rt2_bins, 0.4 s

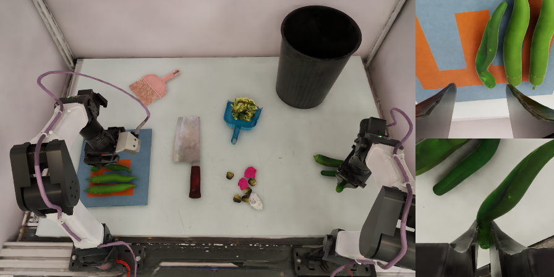R 217 -367 63, 20 -14 -97, -65 -76 -2, 10. L 287 347 76, -2 -18 -98, -100 5 1, 58. Camera -174 6 968, 51 3 -86, 2 -100 -2

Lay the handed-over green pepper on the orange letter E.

0 132 144 147 145 109 147 255 134 95 154 127 127 127 72
